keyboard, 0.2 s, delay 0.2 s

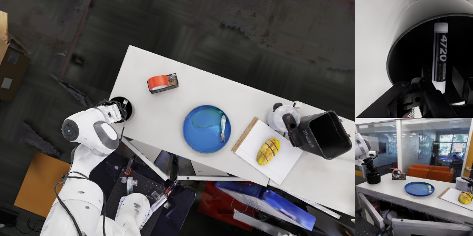R -269 919 89, 18 94 29, -86 1 52, 32. Camera 1003, 0 100 4, 100 0 0

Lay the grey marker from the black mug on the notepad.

> d1 f6 w2
